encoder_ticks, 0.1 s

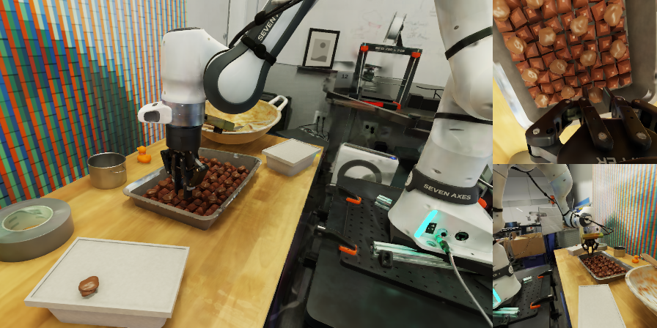R joints -2 29 23 -122 -18 148 -44, 528 216 65, -2 2 -100, -98 21 2, 24. Camera 194 665 417, 34 -83 -44, -90 -42 11
2025,2381,2312,663,1846,3728,1548,24

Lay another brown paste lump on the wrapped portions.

2046,2405,2285,654,1810,3767,1567,23
